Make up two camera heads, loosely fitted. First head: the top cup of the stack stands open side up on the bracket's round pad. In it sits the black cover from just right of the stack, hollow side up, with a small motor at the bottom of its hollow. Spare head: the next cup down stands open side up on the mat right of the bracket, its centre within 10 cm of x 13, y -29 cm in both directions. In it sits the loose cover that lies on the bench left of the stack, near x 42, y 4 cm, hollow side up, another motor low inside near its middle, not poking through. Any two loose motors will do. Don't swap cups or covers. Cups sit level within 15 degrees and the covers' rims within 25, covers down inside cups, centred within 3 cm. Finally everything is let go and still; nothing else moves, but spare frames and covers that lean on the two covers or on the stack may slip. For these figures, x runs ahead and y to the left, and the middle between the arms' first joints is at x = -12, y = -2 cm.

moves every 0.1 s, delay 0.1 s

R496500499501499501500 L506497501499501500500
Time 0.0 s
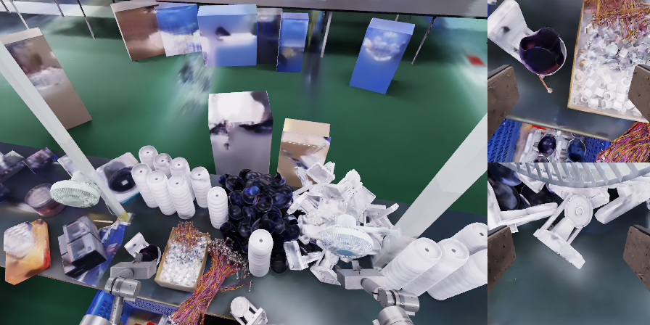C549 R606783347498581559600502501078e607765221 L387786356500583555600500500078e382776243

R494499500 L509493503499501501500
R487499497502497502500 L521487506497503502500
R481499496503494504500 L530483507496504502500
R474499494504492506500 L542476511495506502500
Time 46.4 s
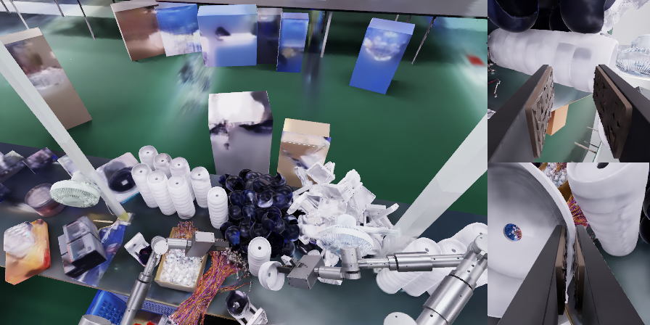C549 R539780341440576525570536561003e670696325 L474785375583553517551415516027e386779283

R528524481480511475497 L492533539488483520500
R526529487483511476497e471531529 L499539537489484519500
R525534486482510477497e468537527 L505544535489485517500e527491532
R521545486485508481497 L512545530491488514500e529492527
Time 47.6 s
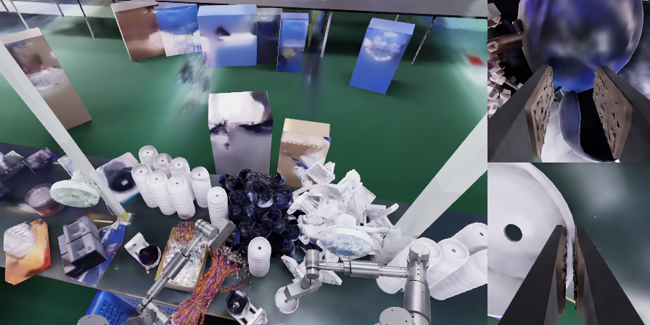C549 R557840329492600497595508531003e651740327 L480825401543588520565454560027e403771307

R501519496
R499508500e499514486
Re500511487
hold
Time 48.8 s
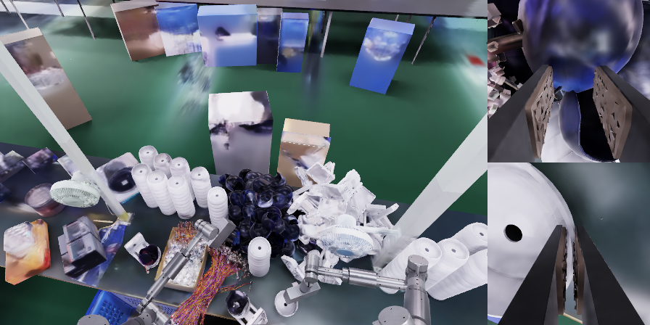C549 R557845330492600497594509532003e650748319 L480825401543588520565454560027e403771307

R500503498
hold
R500502500
R500503500e499508490
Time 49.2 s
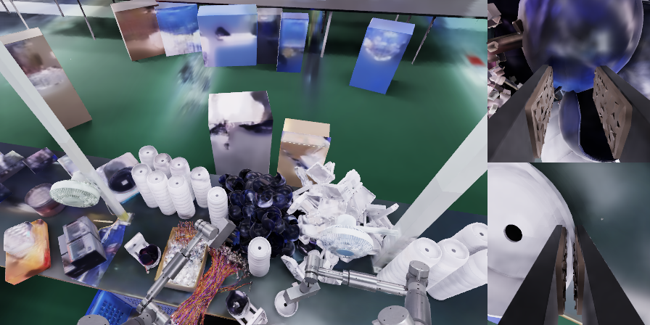C549 R557846329492600497595509531003e650751315 L480825401543588520565454560027e403771307

R500502500e499509488
R500502499
R500503500
hold
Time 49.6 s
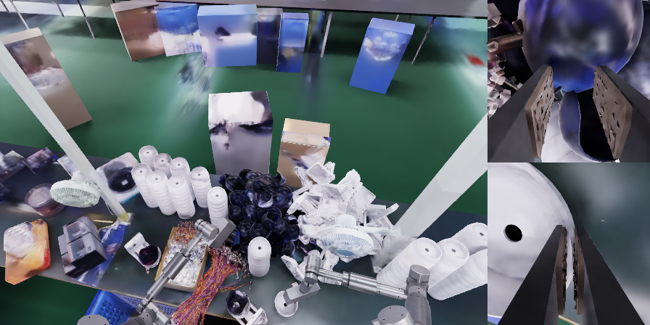C549 R557847330492600497595509531003e650753313 L480825401543588520565454560027e403771307

R500501500
R500502500
R500503500e499506492
R500502499e499506492
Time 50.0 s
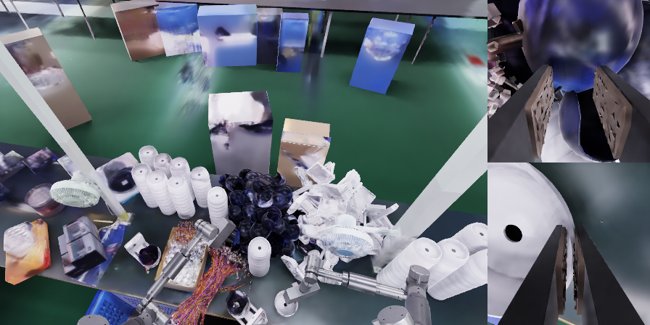C549 R557847330492600497595509531003e650753312 L480825401543588520565454560027e403771307

R500500500
R500500500
hold
R500499500
R500498500
hold
R500500500500500500527 L498495498
R500500500500500500526 L496490496
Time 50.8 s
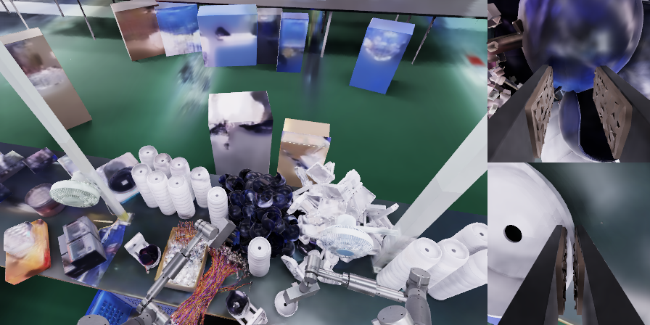C549 R557847330492600497595509531017e650754311 L480824401543588520565454560027e403771307

R500500500500500500512 L492486493501501501521
L490483490502503501521
R500493500 L492489491507508501500
R500486500 L495496493510511501500
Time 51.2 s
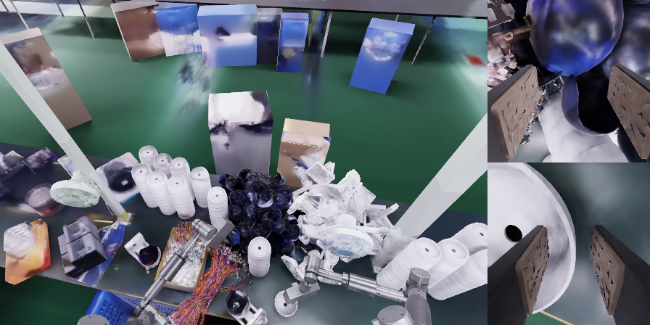C549 R556846329492600497594509532029e650753311 L478817398544587523570451552048e399773304

R502473500 L495498491513515501500
R505463500501501500500 L494498489517519502500
R519466500505504500500e521488487 L493499488518519502500
R533472498508505499500e531484475 L493499488518520502500
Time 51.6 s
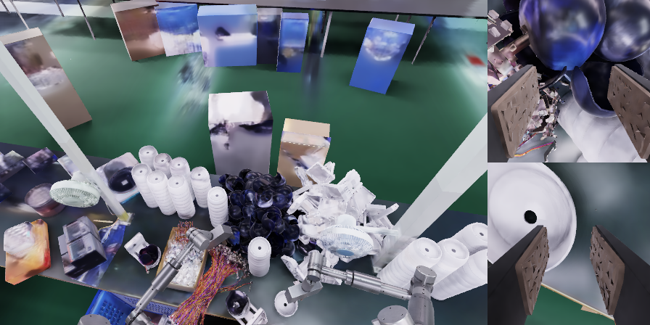C549 R559832330491600501595509529029e656748309 L476816394549581531581444519048e391775297

R549479495510508498500 L493500490514517502500
R558483495512510498500 L494500492511513501500
R555486496511509498500 L496499495508509501500
R547488496509507498500e531466459 L497500496505505501500
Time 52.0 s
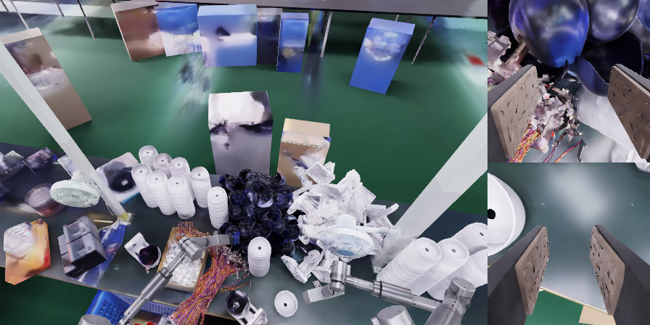C549 R582824328495598517598502518029e671737296 L474815391554577535583446491048e383776291

R533491497506505498500e519477469 L499500498503503500500
R520495496504504499500
R509498499
R503500499
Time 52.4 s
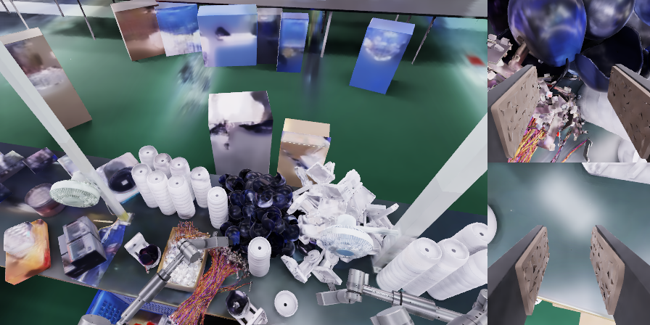C549 R591822328496597525599500512029e679728286 L474815390555576536583446487048e381776290

hold
hold
L501502500500503502473
L502504500500506504473
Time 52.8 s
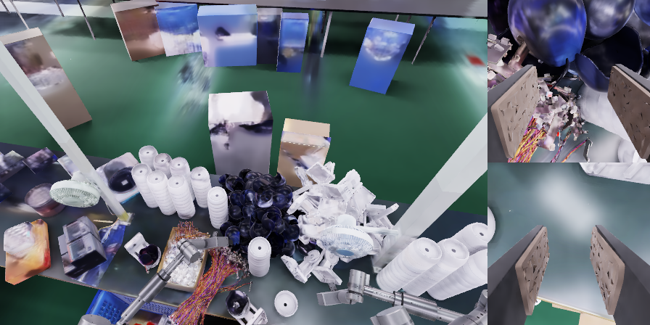C549 R591822328497597525599500512029e679728286 L474816390555576534583447486030e381775292

L504508500501513508491
L505513499501518511500
L506514500501521513500
L507515500502523514500
